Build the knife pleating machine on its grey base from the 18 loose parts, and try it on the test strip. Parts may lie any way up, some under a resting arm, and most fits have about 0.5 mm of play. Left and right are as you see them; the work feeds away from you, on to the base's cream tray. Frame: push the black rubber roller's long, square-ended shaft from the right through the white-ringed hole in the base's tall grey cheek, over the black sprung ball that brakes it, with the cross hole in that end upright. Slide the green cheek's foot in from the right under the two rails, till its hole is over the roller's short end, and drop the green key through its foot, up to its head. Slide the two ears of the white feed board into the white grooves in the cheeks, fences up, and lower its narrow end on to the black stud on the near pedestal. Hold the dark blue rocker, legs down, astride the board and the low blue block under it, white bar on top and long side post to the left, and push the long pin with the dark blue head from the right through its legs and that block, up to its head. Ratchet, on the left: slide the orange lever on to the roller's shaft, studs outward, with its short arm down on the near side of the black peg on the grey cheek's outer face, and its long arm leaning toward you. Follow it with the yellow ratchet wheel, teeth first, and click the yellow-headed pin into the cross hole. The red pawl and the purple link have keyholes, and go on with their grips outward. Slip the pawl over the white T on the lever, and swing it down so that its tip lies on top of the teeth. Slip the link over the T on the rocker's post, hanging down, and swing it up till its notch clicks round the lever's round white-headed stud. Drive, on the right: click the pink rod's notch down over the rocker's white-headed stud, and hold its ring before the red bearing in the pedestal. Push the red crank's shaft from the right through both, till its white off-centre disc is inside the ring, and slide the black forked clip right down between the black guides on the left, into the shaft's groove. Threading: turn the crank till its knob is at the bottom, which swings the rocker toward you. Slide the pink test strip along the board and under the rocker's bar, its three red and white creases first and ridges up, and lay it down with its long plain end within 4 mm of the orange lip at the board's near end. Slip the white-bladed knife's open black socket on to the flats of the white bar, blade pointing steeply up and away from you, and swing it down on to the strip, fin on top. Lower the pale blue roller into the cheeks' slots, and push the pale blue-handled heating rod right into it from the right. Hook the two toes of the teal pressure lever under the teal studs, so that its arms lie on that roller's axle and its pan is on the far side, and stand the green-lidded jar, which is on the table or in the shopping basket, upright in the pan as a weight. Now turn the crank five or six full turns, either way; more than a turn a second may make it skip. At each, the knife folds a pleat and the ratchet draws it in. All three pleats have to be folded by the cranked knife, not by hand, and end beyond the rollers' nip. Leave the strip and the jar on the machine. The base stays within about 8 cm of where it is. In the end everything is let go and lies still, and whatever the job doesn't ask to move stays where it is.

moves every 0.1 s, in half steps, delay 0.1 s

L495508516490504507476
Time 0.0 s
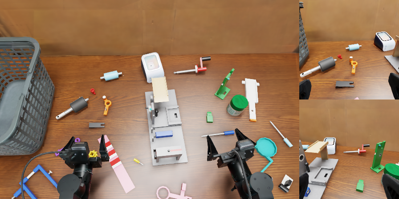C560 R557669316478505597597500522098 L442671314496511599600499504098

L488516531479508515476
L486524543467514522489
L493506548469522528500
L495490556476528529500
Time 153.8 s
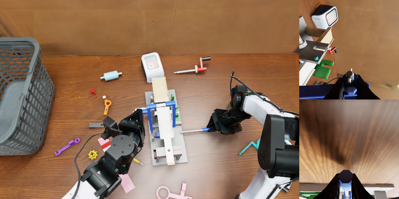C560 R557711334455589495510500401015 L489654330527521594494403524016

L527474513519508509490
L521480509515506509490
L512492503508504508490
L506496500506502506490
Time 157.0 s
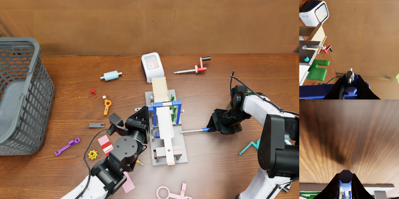C560 R557711334455589495510500401015 L493652333530508595494401510016

L490592497490498507490
L488602497486498509490
L486594495488500507490
L486590495490500505490
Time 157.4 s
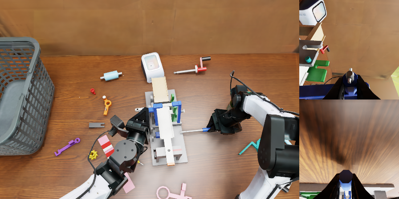C560 R557711334455589495510500401015 L493659333531506595493401509016

L484592495488500505490
L484594495486498505490
L482590493486498503490
L484576493486498505490
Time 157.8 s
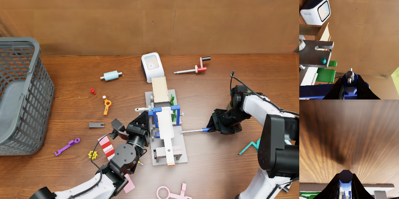C560 R557711334455589495510500401015 L492666333531505595491401508016

L484572493486498505490
L486564493488498505490
L484568493488498505490
L484562493488498507490
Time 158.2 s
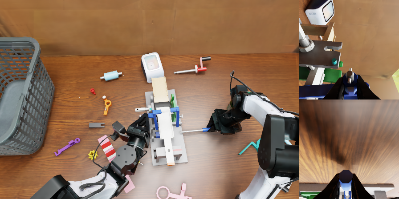C560 R557711334455589495510500401015 L492670333531505595491401509016

L483560491488498507490
L483556491488498505490
L483560491488498507490
L483562491488498507490
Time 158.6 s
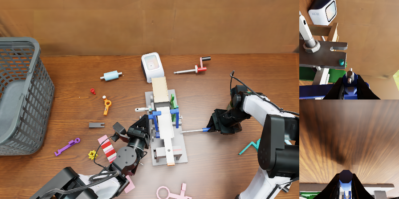C560 R557711334455589495510500401015 L492673333531505595491401509016

L483558491488498507490
L481552491486498507490
L481544489488498507490
L481540489488498505490
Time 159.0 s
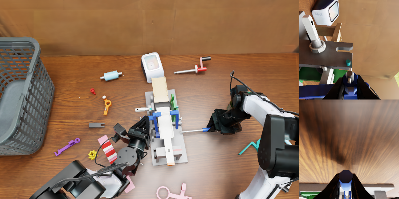C560 R557711334455589495510500401015 L493675333531506595491401509016

L483540489488498505490
L483538491488498505490
L486530493492498504490
L492520496494500502490
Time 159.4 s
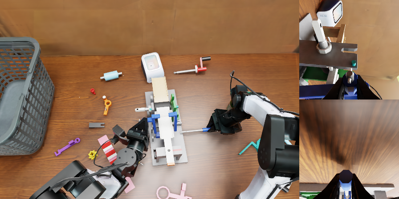C560 R557711334455589495510500401015 L491678332531510595493401513016

L496512498
hold
hold
hold
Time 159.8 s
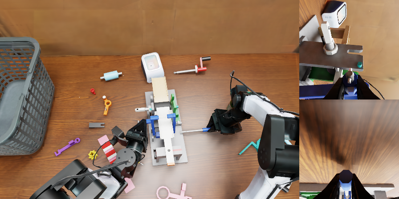C560 R557711334455589495510500401015 L490680332531511594493401514016

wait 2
L500502500
L500506500
L500508500
L498510500
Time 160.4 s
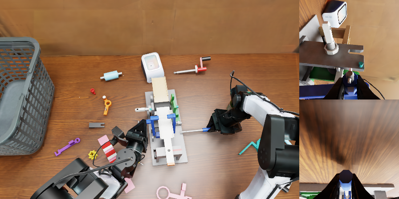C560 R557711334455589495510500401015 L490681332531511594493401514016

L504510500
L510508497
L510506497
L506498500
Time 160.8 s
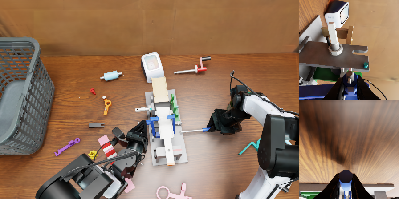C560 R557711334455589495510500401015 L490683332531512594493401515016

L506498500
L506496500
L506496500
L508496500
L506496500
L504496502
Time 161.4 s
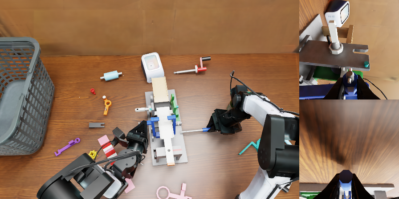C560 R557711334455589495510500401015 L491683331532512594493401515016

L502496502
L502496502
L502496502
L502496504
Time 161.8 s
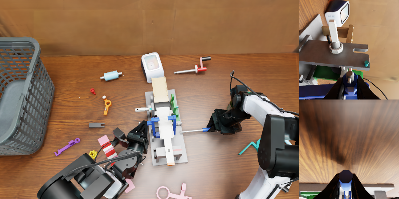C560 R557711334455589495510500401015 L491683331531512594493401515016

L502496502
L502496502
hold
hold
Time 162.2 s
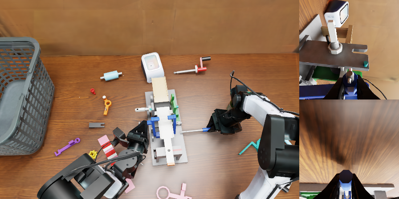C560 R557711334455589495510500401015 L491682332530511595493401514016

L506502502500502506490
L510506501501502510490
L510508499501502510490
L508512500500502508490
L504514500
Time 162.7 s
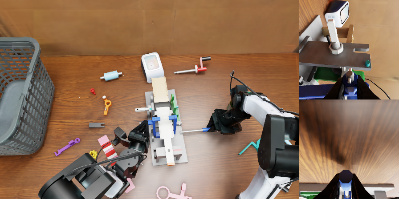C560 R557711334455589495510500401015 L492684332530513594498401514016

L500514500
L500506500
L498504500
hold
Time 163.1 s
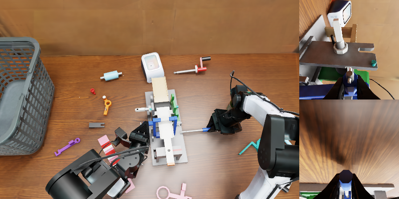C560 R557711334455589495510500401015 L492685332530513594498401515016

hold
R490500499
R482500497
R482500495
R480500495
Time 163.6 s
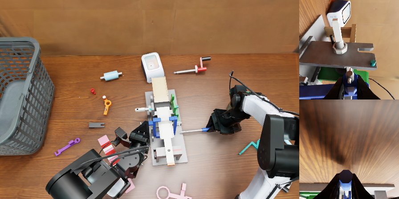C560 R556711334455589495511500401015 L492685332530513594498401514016

R480500493
R477500491
R477500489
R477500487
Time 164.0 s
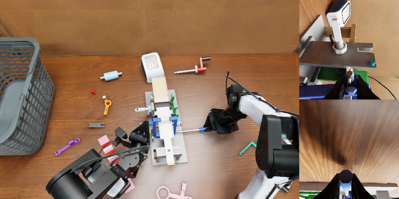C560 R553711335455589495511500401015 L492685332530513594499401514016

R477498489
R481498489
R487498491
R487498491
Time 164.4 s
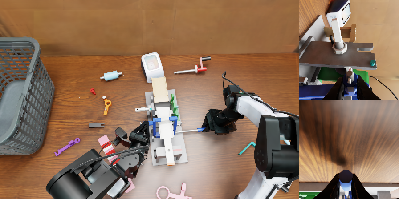C560 R552711334455589495510499401015 L492685332530513594499401514016

R487498491
R487498491
R487496491
R487498491
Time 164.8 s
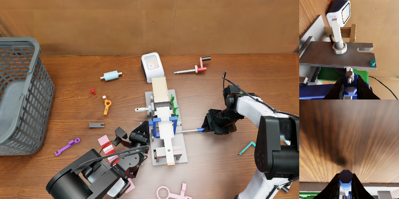C560 R552711334456590496509500400015 L492685332530513594499401514016

R488498493
R488500493498498506490
R488500495498498506490
R490500495498498506490
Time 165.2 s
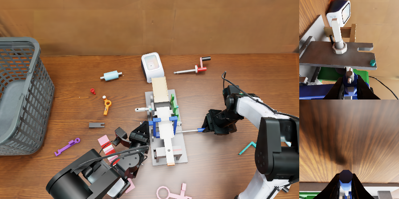C560 R552711334456590496509500400015 L492685332530513594499401514016

R494500494498498506490
R500498494498498506490
R506498492496498506490
R506498496498498506490
R504498496498498506490
R504498500500498506490
R504498500500498506490
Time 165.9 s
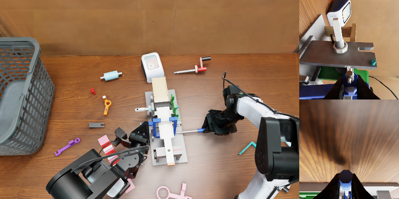C560 R552711334456590495509499400015 L492685332531513594498401514016

R504498498500500506490
R504498498500500506490
R504498498498500506490
hold
R504502502
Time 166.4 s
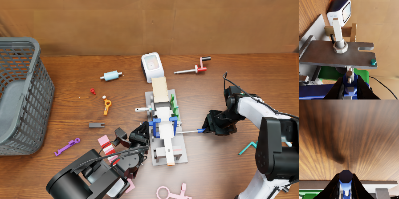C560 R552710333453588494510499401015 L492685332531513594498401514016

R504504506
R504504504
R504504506
R504504504
R504504504
R504502504
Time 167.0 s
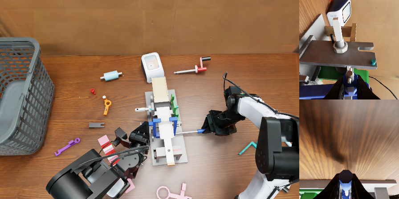C560 R551711333453588494510499401015 L492685332531513594498401514016

R504502504
R504502504
R504500506
R504500504
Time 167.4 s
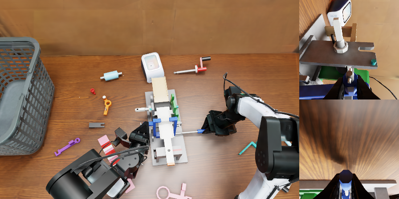C560 R552711333453588494510499401015 L492685332531513594499401514016

R504500506
R504500504
R504500504
hold
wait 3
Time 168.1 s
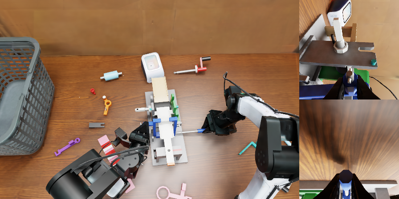C560 R552711333453588494510499401015 L492685332531513594499401514016

hold
hold
R498500496
R498502496
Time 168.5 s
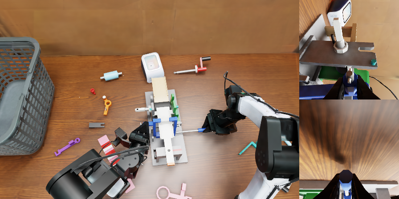C560 R552711334454588495510499401015 L492685332531513594499401514016

R498502496
R496502494 L502498502
R494504492500498500490 L500500504
R492504492 L500500504
R492504492
R494504492 L498498504
R494504492 L498498504
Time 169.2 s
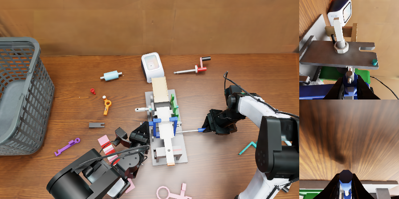C560 R552711334454588495510500401015 L492685332531513594499401514016

R494504492
R493504490
R493504490
R494502492
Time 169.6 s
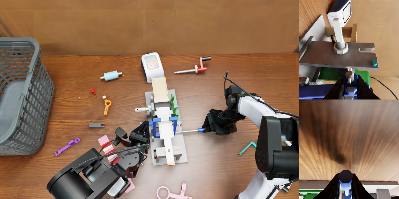C560 R552711333454588495510499401015 L492685332531513594499401514016

R496500496
hold
hold
hold
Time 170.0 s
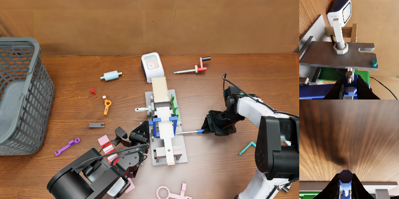C560 R551712333454588494510499401015 L492685332531513594499401514016

hold
R492496500500498502490 L500498500
R486494499498498504490
R484492499
R480492501
R478492503
R476492503
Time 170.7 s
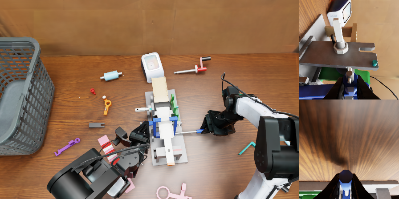C560 R550712333454588494509498400015 L492685332531513594499401514016

R472492501502496504490
R480492501
R488492499
R490492499
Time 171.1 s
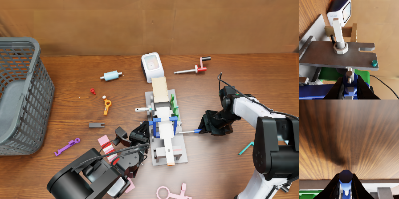C560 R548711333453588493510498401015 L492685332531513594499401514016

R490492499
R490492499
R490492499
R492492498
R492494498
R492494500
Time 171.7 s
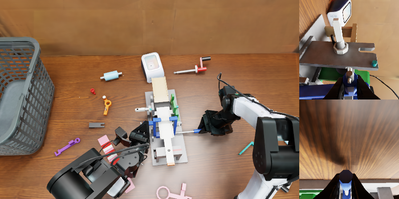C560 R548711333454588494510498401015 L492685332531513594499401514016

R494494500
R494496500
R498496500
R498496500
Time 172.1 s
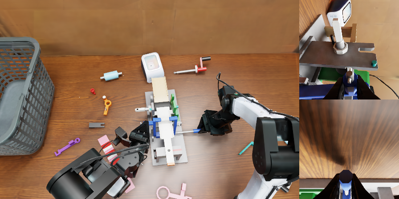C560 R547711333453588494511499401015 L492685332531513594499401514016

R498496500
R498496500
R498496500
R498496500
R498496500
R498496500
R498496500
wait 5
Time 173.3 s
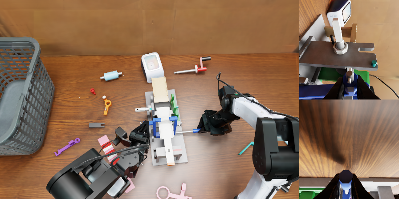C560 R547711333453588494511499401014 L492685332531513594499401514016

hold
R496500498498500502490
R490500497498500506490
R488500497498500506490
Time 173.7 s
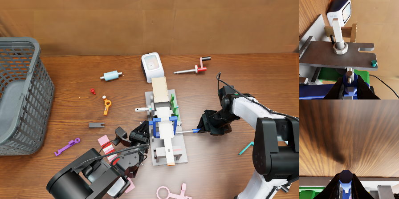C560 R546710333452587494511499401014 L492685332531513594499401514016

R484500497
R480502495
R478502495
R474502495
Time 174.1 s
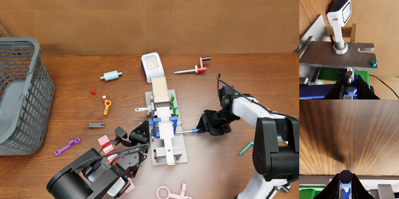C560 R546710333450587494511500401014 L492685332531513594499401514016

R470502496
R472502496
R472502496
R472502496
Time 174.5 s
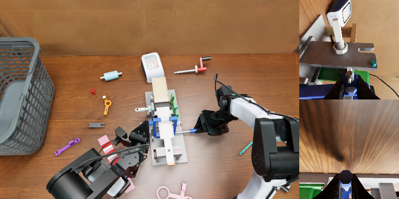C560 R543710333450586494511500401014 L492685332531513594499401514016

R472502496
R470502496
R468502496
R470502496
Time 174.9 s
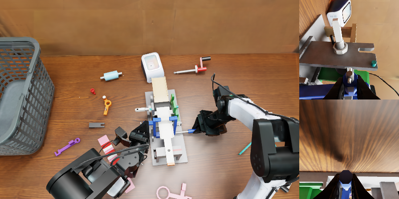C560 R541710332450586494511499401015 L492685332531513594499401514016

R466502496
R460504494
R458504492
R452504493
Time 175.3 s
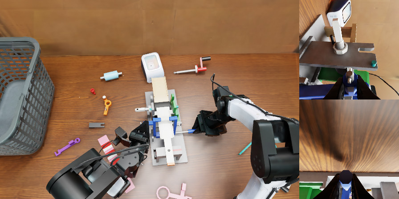C560 R541710332451587495510500401015 L492685332531513594499401514016

R445504491
R500500500500500500490
R500500500500500500490
R496500502
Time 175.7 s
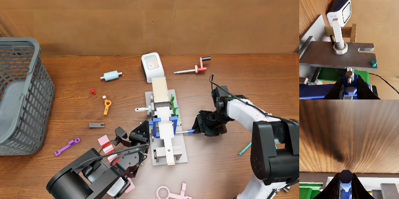C560 R541710332453588495510500401015 L492685332531513594499401514016

R496500502
R492504502500500506490
R488506503499500510490
R484506501499500510490
R478504501498500508490
R472504500498500508490
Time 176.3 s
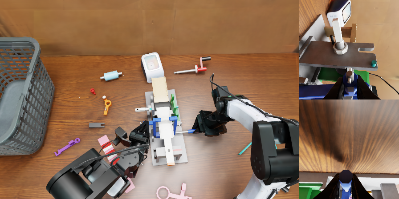C560 R541710332452588496511501401015 L492685332531513594499401514016

R468504498496500508490
R462504496496500508490
R460504496496500508490
R454504496496500508490
R448504495496500508490
R448504495496500508490
R442504495496500508490
R500500500500500500490
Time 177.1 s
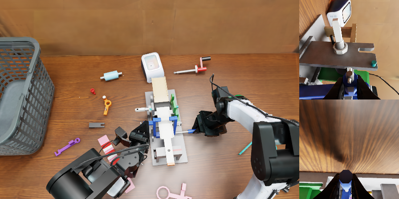C560 R541710332453588497510502401015 L492685332531513594499401514016

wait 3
R502502504
R504504504
R504504504
R502504504
R502504504
R502504504
R502504504
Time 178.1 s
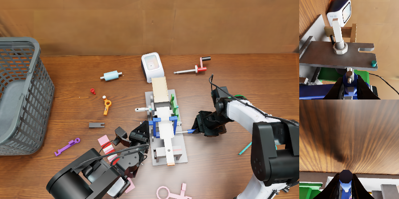C560 R541710332453588497511502401014 L492685332531513594499401514016

R502504504
R502504504
R500504502
R502504502
R502504502
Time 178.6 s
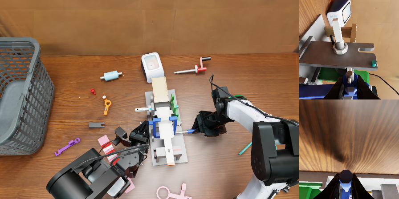C560 R541710332452587497511502401014 L492685332531513594499401514016

R502512502498502496490
R502518500498502492490
R502520500498502492490
R498520498495502490490
R494520498495502490490
R490518497495502490490
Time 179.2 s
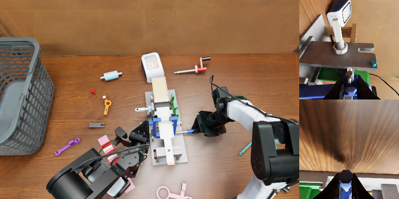C560 R541711332451587496511502401015 L492685332531513594499401514016

R486518497495504490490
R490518497495504488490
R492518496495504488490
R494518496495504488490
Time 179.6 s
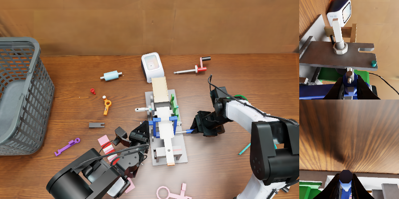C560 R539711332451587496512502401015 L492685332531513594499401514016

R498518496495504490490
R498518498495504490490
R498518498495504490490
R500518498497504490490
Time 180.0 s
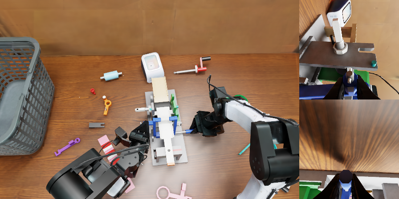C560 R538711332451587496511502401015 L492685332531513594499401514016

R506518498497504490490
R512516497497504488490
R514516499497502490490
R518516499497502490490
